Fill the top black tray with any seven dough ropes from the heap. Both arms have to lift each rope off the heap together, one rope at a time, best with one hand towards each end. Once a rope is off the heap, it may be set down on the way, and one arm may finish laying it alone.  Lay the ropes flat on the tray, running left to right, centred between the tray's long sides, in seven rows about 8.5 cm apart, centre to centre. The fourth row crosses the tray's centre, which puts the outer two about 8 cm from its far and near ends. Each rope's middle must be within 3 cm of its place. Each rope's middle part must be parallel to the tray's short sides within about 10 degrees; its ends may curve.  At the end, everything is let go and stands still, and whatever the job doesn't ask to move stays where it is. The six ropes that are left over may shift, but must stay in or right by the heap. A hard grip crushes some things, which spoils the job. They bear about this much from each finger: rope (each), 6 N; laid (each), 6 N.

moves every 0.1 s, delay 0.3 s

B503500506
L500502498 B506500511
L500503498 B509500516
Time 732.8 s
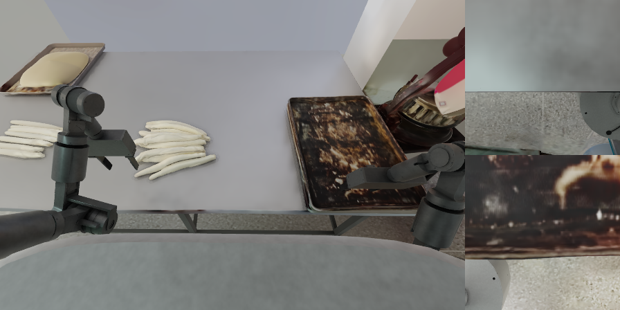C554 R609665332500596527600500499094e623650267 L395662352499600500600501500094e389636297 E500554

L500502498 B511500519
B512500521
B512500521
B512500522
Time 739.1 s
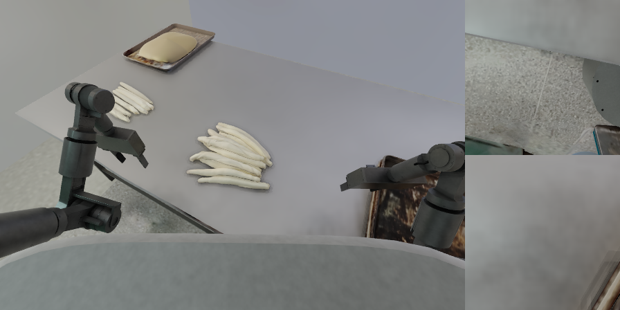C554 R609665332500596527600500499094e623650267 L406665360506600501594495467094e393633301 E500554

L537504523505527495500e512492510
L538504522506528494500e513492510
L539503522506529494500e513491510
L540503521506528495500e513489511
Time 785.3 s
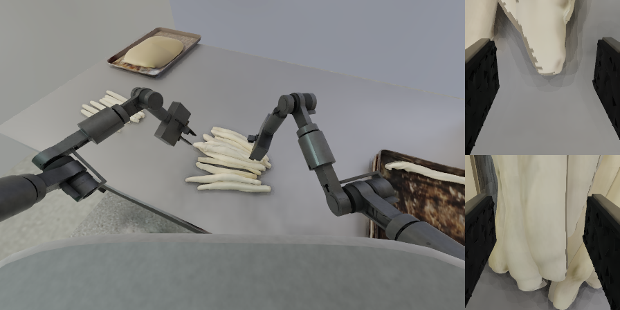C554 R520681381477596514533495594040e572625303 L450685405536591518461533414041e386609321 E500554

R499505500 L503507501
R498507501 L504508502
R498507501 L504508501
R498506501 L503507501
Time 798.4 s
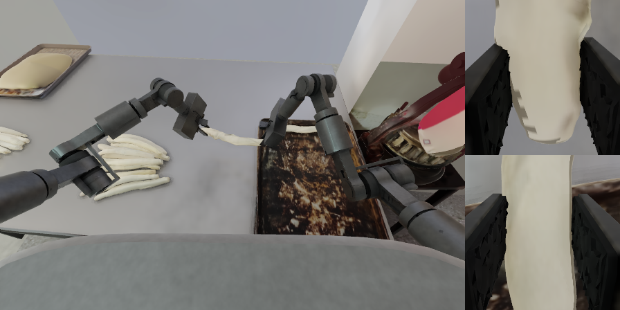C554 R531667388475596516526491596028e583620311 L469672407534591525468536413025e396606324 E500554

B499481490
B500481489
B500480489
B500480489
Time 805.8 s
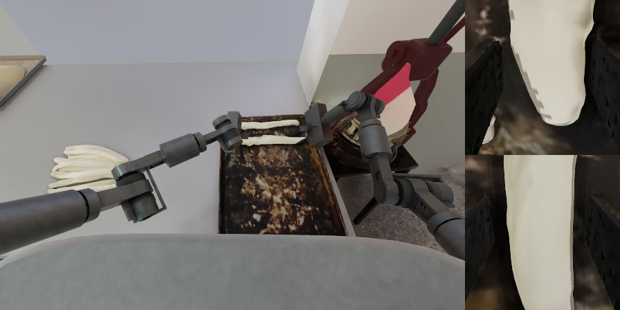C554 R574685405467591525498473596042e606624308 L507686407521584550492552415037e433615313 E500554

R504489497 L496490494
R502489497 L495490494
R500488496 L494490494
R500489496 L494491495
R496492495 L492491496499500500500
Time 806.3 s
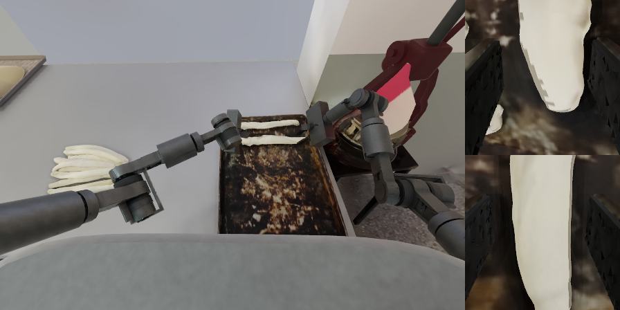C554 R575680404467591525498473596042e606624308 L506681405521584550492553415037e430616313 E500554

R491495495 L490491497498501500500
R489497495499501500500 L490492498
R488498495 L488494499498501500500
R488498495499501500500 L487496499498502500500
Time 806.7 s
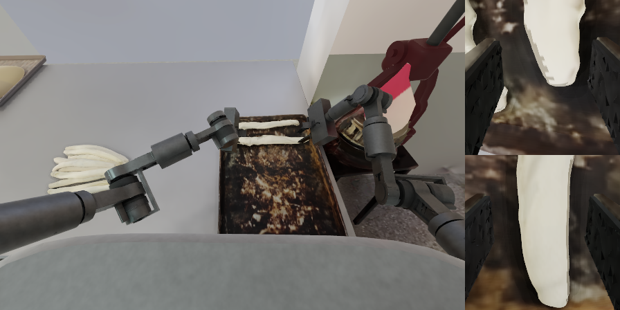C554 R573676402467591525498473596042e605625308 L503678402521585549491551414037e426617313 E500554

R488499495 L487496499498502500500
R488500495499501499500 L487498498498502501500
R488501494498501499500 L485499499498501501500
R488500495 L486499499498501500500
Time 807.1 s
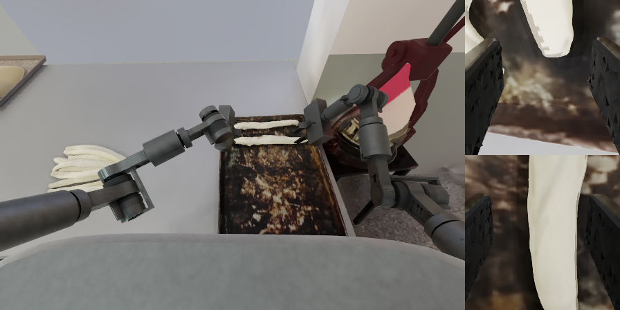C554 R568675400467591524500474597042e603626307 L498675401523586546489549413037e421618314 E500554

R488500496499501500500e487501498 L486500499497502500500
R487500495499502500500e486502498 L486501498497502500500
R487500494 L487500499498502500500
R488500495498501500500 L486500499498502500500
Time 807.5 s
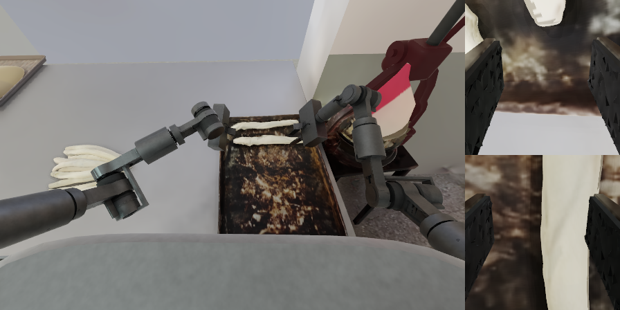C554 R564676398468592523501476597042e599626307 L492675401523588542487546412037e417618315 E500554

R488501495 L485500498497502500500
R488500495499501499500 L486500498497502500500
R488500495498502499500 L487500499497502500500
R487500495 L486500499497502501500
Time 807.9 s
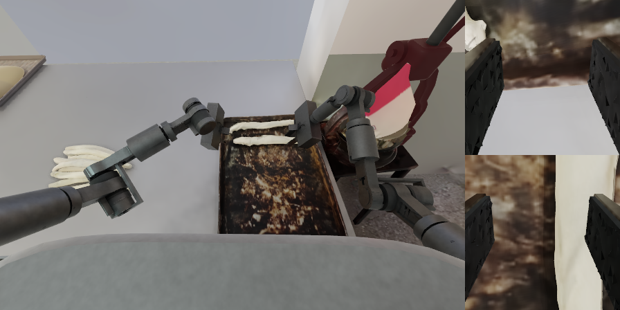C554 R558676396469592522503478598042e595627306 L486675400524589538484542411037e412617316 E500554

R488500495499501500500 L487500499497502501500
R488500495499502500500 L487500499497502500500
R488501495498502500500 L486500499497502500500
R488501495 L486500499497502500500
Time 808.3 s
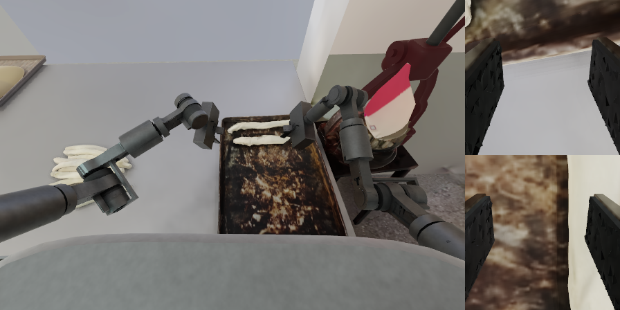C554 R553675394470593520505480598042e591627306 L481675400525591534481538410037e408616318 E500554

R488500495499501499500 L486500499497503500500
R488500495498502499500 L485500498497503500500
R488500495 L486500498497502500500
R488499496499501500500 L487501498497502500500
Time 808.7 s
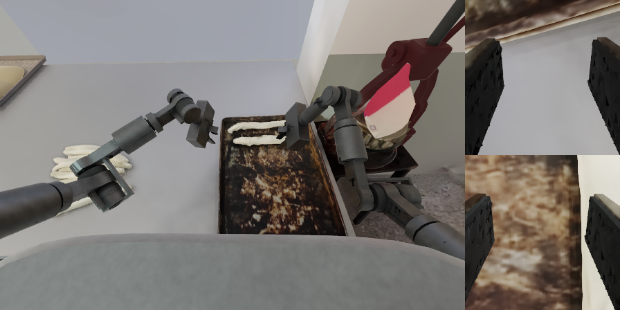C554 R548676392471594519507482598042e588627306 L476675399526592528478534409037e404615319 E500554

R487500495498502500500 L486500499497502500500
R488500495 L486500499497502500500
R488500495499501500500 L487500499497502501500
R487500495498502499500 L486500498497502501500
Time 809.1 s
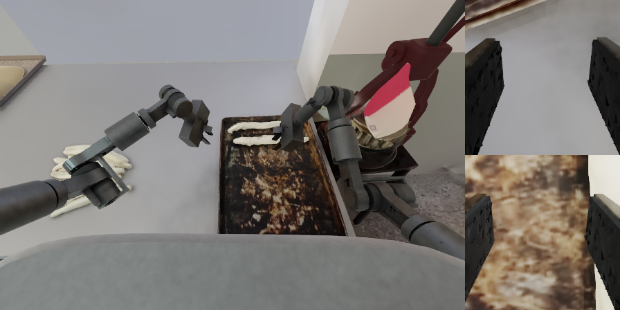C554 R543676390471594518510485598042e584626305 L470675398527593523475530408037e400613320 E500554

R488500495 L487500498498502500500
R488500495499501500500 L486500499497502500500
R488501495498502500500 L486500499497503500500
R488500495 L487499499497502500500
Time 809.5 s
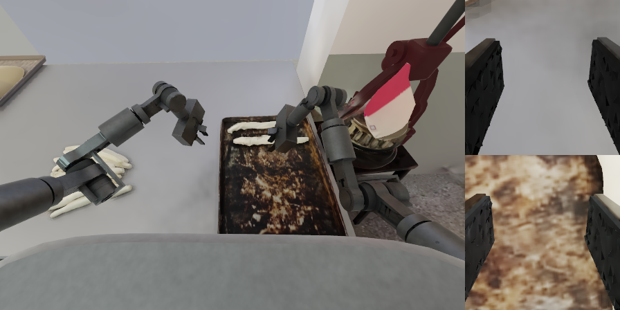C554 R538676388472595516511487598042e581626305 L464675398527594519472527408037e397611321 E500554

R488500495498501500500 L486500498497502500500
R488500495498502500500 L486500499497502500500
R488500495 L486501499497502500500
R488500495499501499500 L487500498498502500500
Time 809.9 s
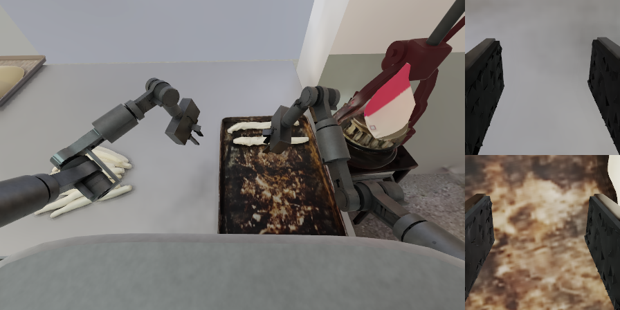C554 R533676386472595514514489598042e578625305 L459675397527595514468522408037e395609322 E500554

R488500495498502499500 L486499498497502500500
R488500495 L486500499497502500500
R488500495 L487499499498502500500
R487500495499501500500 L486500498498502500500
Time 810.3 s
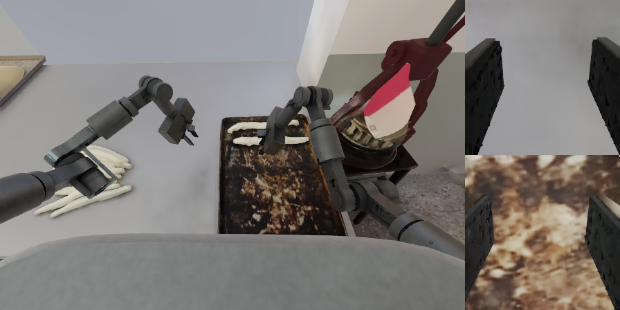C554 R528676384474596513516491598042e574624304 L453675396527596509465518408037e392607322 E500554

R488500495498502500500 L486500499497502500500
R488500495 L486500499497502501500
R487500496499501500500 L487500498
R488500495e499497503 L487500498498501500500
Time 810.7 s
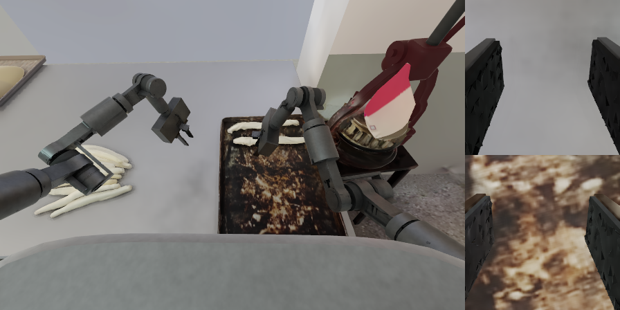C554 R523676382474596511518493598042e571623304 L447676396528596504462515409037e390605323 E500554

R489499495499501499500e500498503 L487500499498502500500
R491499497 L489498499498502500500
R491499497499501500500 L490498499
R492499497 L491499499499501500500
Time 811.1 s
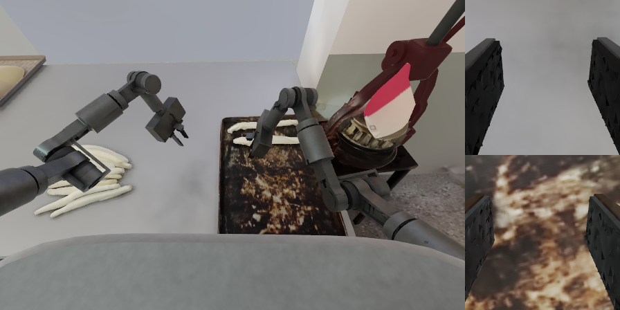C554 R518676379474596510519495598042e569622304 L441676395527596501460512409037e388603324 E500554

R491496496 L489497499
R490494496 L488494499498501500500
R490494496499501500500 L489493499
R491492496 L490491499
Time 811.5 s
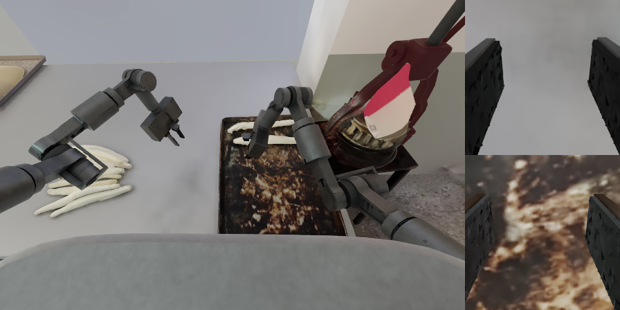C554 R514675378475596509520496598042e567621305 L437675395527596499459510409037e386601324 E500554

R491490497e500495505 L491490499
R493490498e502496505 L492491499
R497494499 L495495500
L498499500
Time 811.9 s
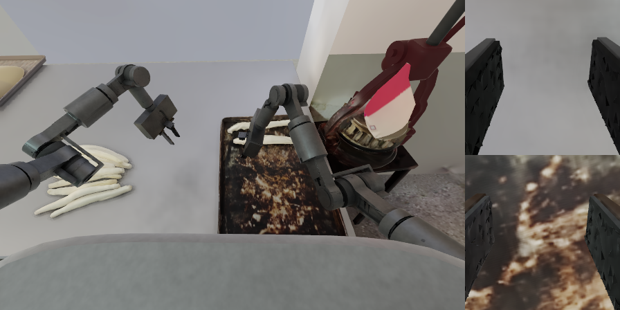C554 R509671377474596509521496598042e565619305 L433671394527596497458509410037e384600325 E500554

hold
hold
hold
B500504502
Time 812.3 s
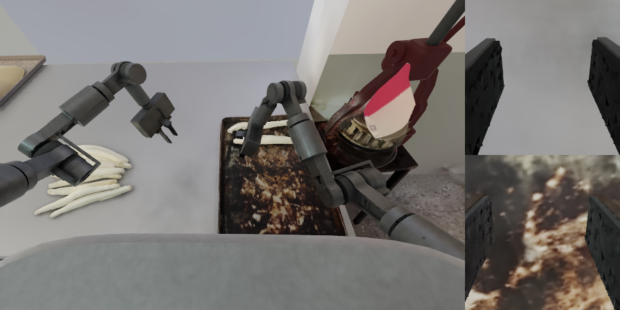C554 R509670377474596509521496598042e565618306 L432670394527596497458509410037e382599324 E500554

B500509504
B500514506
B500518507
B500519508
B500520508
B500519508
B499519508
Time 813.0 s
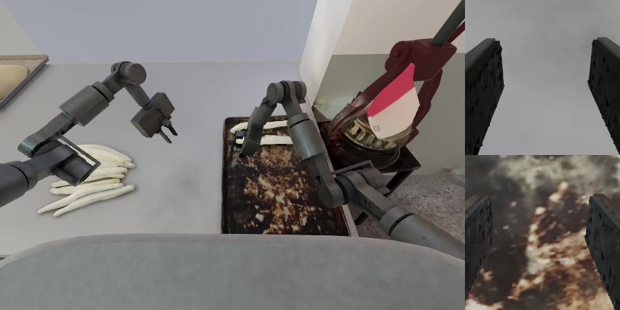C554 R509670377474596509521496598042e565618306 L432670394527596497458509410037e382599325 E500554

B499519508
B499519509
B499519509
B499519509
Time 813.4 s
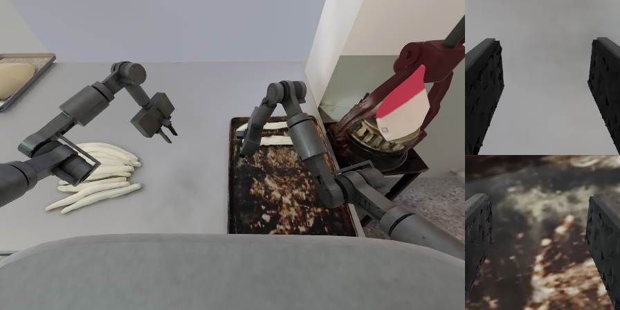C554 R509670377474596509521496598042e565618306 L432670394527596497458509410037e382599325 E500554

B499519508
B499519508
B499519508
B500519508
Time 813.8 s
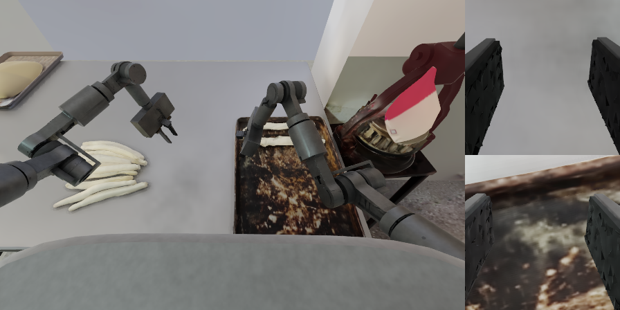C554 R509670377474596509521496598042e565618306 L432670394527596497458509410037e382599325 E500554

B500519508
B500519508
B500520509
B500520509
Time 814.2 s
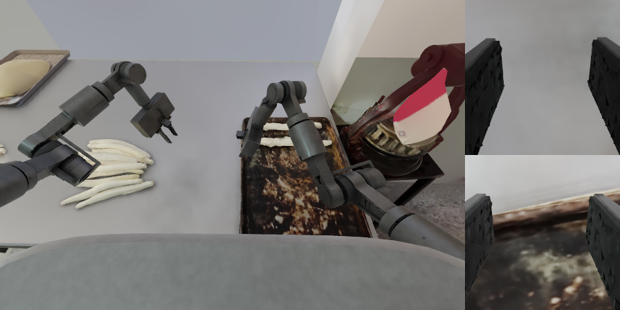C554 R509670377474596509521496598042e565618306 L432670394527596497458509410037e382599325 E500554

B500520508
B500519508
B500519508
B499519508
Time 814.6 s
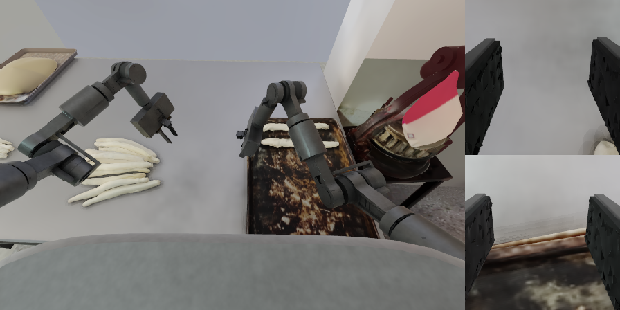C554 R509670377474596509521496598042e565618306 L432670394527596497458509410037e382599325 E500554

B499519508
B499519509
B500519509
B500519509
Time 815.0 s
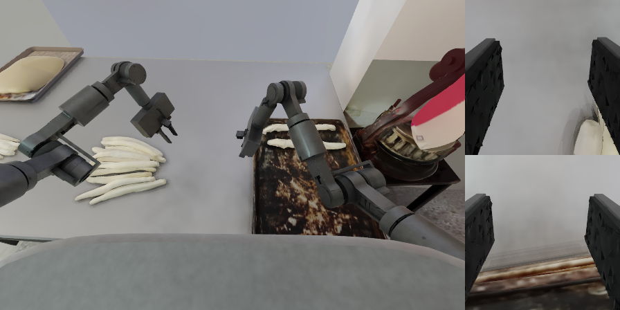C554 R509670377474596509521496598042e565618306 L432670394527596497458509410037e382599325 E500554

B501519508
B501519508
B501519508
B501519508
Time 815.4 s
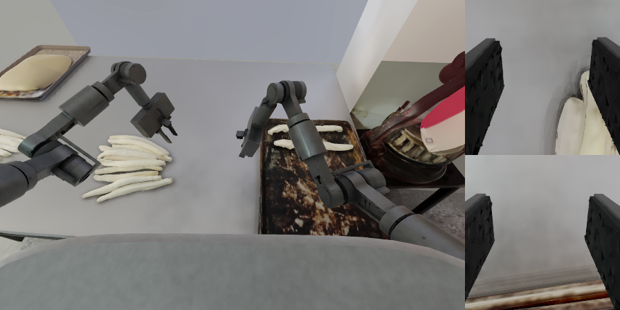C554 R509670377474596509521496598042e565618306 L432670394527596497458509410037e382599325 E500554

B501519509
B501519509
B501519508
B500519508
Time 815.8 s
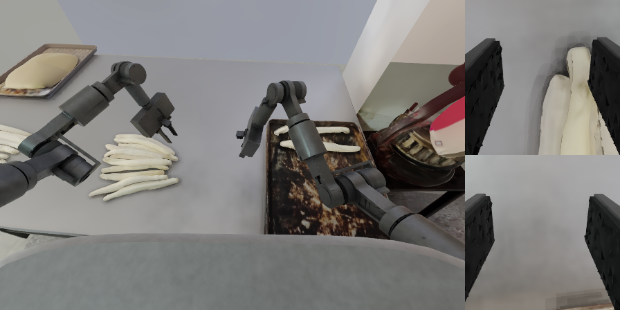C554 R509670377474596509521496598042e565618306 L432670394527596497458509410037e382599325 E500554

B500519508
B500519508
B501519508
B501519509
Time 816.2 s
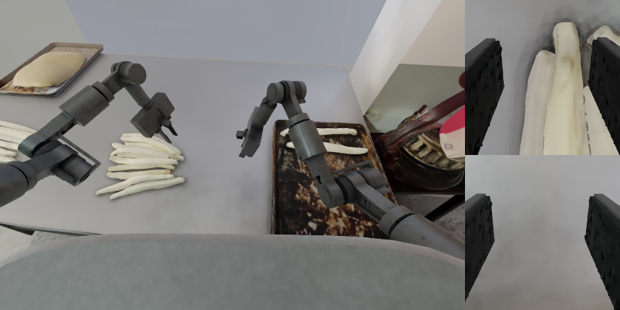C554 R509670377474596509521496598042e565618306 L432670394527596497458509410037e382599325 E500554

B501519509
B501519509
B502519508
B502519508
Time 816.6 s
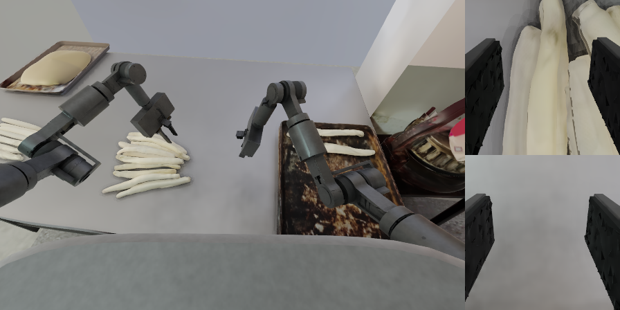C554 R509670377474596509521496598042e565618306 L432670394527596497458509410037e382599325 E500554

B502519508
B502519508
B502519508
B502519508
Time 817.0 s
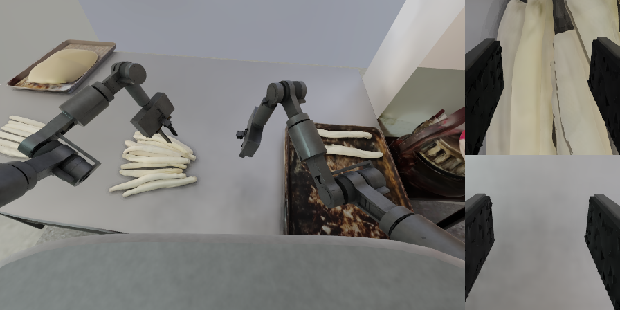C554 R509670377474596509521496598042e565618306 L432670394527596497458509410037e382599325 E500554

B502520509
B501520509
B501520509
B501519508
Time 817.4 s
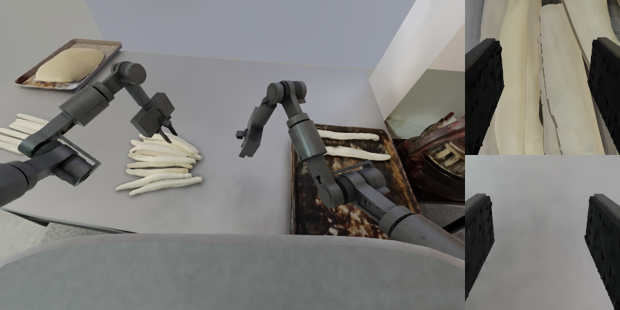C554 R509670377474596509521496598042e565618306 L432670394527596497458509410037e382599325 E500554

B502519508
B502519508
B503519508
B503519508
